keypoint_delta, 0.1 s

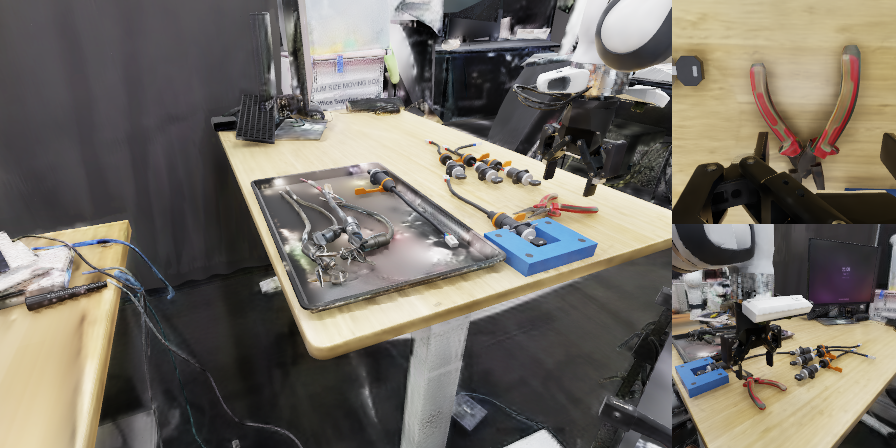R 427 288 652, 1 100 1, 38 1 -93, 83. Camera 346, -1 48 88, 100 3 0

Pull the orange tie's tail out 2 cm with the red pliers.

R493518510488502498508500493
